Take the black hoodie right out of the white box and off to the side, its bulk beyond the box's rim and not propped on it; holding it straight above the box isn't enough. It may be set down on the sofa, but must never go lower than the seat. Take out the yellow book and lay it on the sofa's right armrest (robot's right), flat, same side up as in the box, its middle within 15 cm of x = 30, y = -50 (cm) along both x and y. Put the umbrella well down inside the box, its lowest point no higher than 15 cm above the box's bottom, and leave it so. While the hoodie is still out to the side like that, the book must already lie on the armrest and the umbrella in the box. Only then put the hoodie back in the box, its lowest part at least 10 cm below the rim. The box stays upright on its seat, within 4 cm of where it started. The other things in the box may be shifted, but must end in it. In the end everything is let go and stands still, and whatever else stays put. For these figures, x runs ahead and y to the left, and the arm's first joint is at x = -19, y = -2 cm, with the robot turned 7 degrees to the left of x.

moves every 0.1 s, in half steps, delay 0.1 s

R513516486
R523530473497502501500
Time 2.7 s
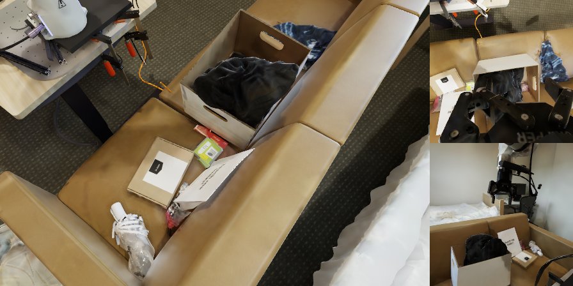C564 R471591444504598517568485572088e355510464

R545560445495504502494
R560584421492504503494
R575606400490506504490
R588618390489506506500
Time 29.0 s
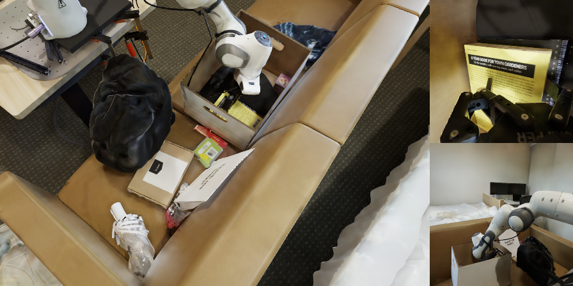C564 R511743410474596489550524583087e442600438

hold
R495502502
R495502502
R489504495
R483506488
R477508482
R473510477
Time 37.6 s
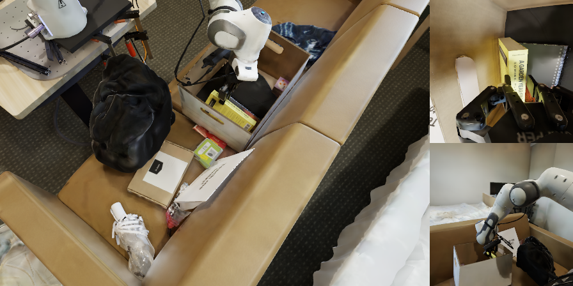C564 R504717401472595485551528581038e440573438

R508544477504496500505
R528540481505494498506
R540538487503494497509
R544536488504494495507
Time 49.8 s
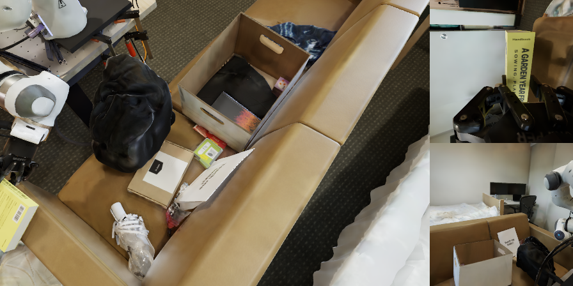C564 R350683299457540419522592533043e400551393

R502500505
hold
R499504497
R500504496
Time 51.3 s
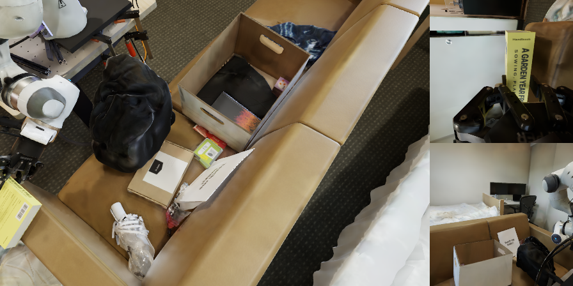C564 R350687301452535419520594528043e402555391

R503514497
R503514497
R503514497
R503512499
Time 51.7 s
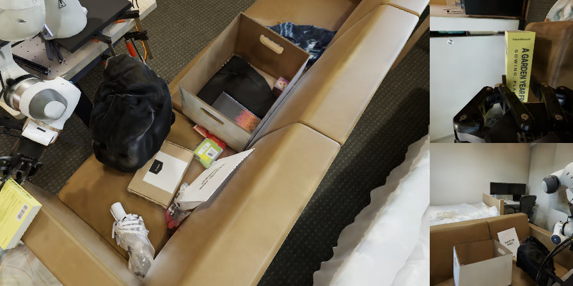C564 R350688301451534419520594527043e402557391

R503510499
R503508499
R501508498
R500508500
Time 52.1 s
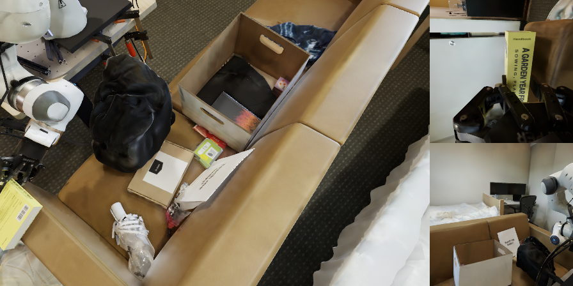C564 R350688301450532419519595526042e403558391

R502508501
R500502500503498499514
R499498497503500499508
R504492502505500498515
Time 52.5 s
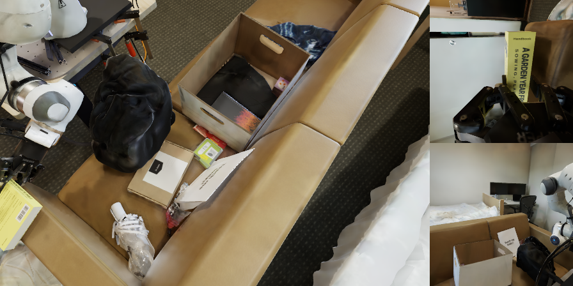C564 R350688301450532419518595527047e404559391

R504486506506500496510
R506488516508500492509
R511490524509500489500
R515496530513500486500
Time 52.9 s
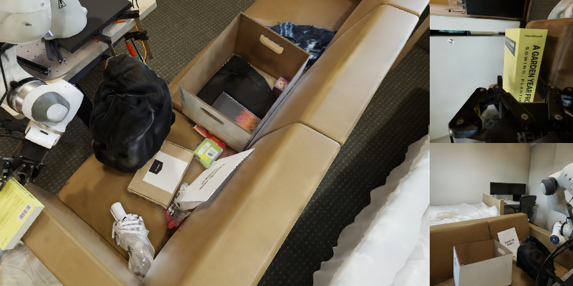C564 R351688300451534420518594529060e404558392

R519502536518500484500
R520510541519500482500
R521516544521500481500
R519520547522500479500
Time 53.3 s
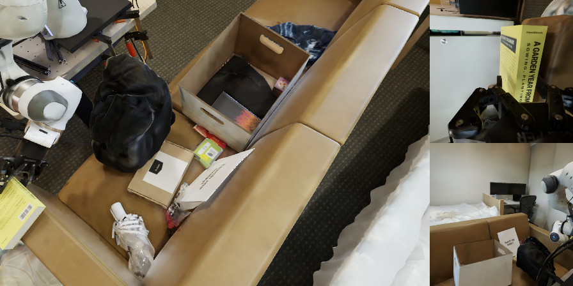C564 R353689302452541422522591534059e403556392

R517524551522502479500
R522514561516502483500
R528500566510502487500
R538476573507504488500
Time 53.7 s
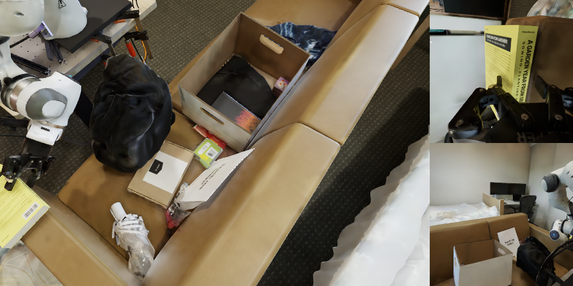C564 R357693307455550426526587542059e403553394

R547456574507504488500
R557414566512510483500
R562376555516514478500
R568344540520518474500
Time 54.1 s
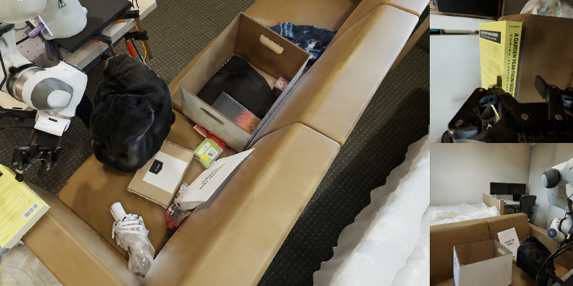C564 R365688313456555429531584546060e401545399

R567326531524520469500e389338607
R580342521528522464500e390364594
R586368517532522461500
R561414520524516469500
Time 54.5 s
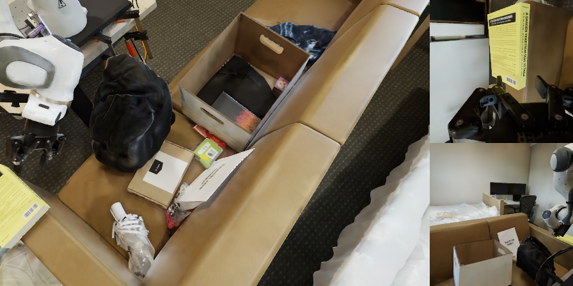C564 R379666311458569441547572551060e393530409

R561450509526516470500
R547482511524516475500
R566492498527518472500
R560492491522516474500
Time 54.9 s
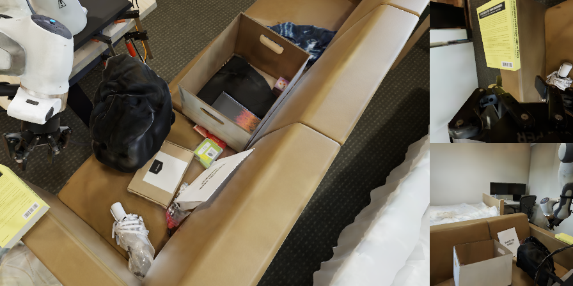C564 R389660310464581453559559555060e387524413

R584498471526518470500
R601506458532524466500
R606534450536526466500
R607558443536524467500
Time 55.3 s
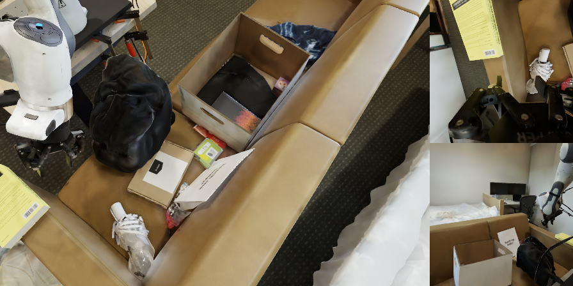C564 R405659305475592469573539556060e387528408

R588596446531522472500
R573624451527520477500
R551654457520516483500
R541670461517514486500
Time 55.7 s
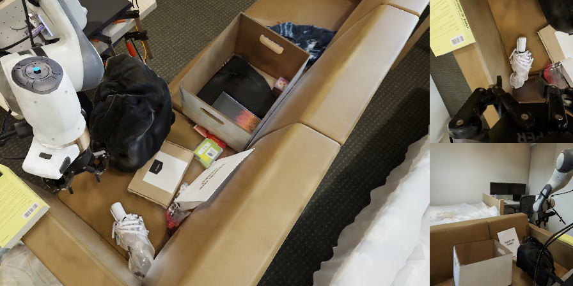C564 R418673299486598483581521554060e388540396

R529664467514512488500
R527650468511512489500
R521612470506510492500e510602450
R516580472503508493500e506580466
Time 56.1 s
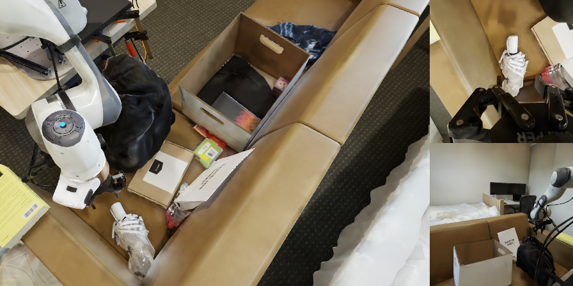C564 R422696296488599490584515553060e391556386

R511544479502506494500
R505518487502506496500
R501502492502506496500
R498496499502506496500
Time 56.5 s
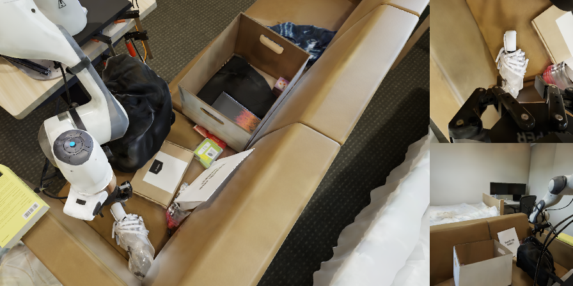C564 R424702293490599490584514552060e392564383

R497496503503506497500
R495498507503506497500
R495498507
R493498506
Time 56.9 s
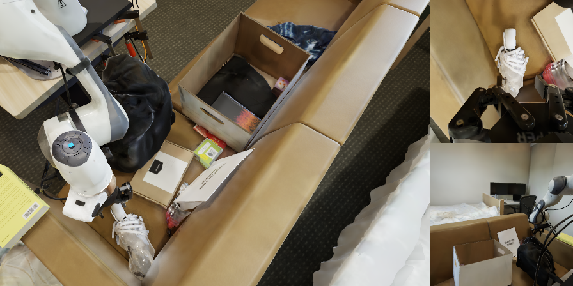C564 R424702293491599490585513551060e392564382

R495498507
R498498506
R499498506
R500496504
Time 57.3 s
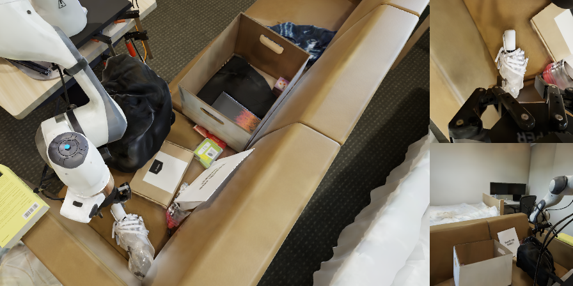C564 R423702293492599491586512550060e391564382

R499496502
R499496502
R499496502
R499496502
R499496502
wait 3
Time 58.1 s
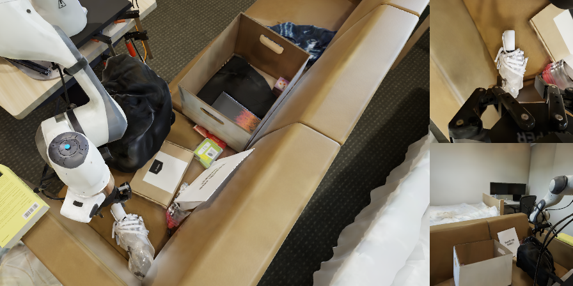C564 R423702293492599492586512550060e391564382

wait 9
R492522503503500503500
R488544508504500506500
R480582517511502511500
R474616521513504514500
